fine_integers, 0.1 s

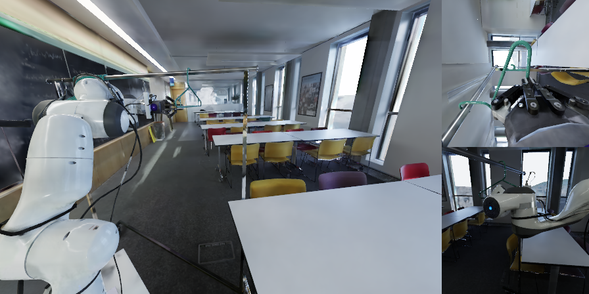R 586 334 655, 65 -76 -2, -3 0 -100, 8. Camera 54 -458 683, 70 65 -28, 67 -74 -3
58580,33426,65522,-6980,18274,-18152,841

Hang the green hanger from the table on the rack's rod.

59153,33774,64707,-6776,18059,-17933,1
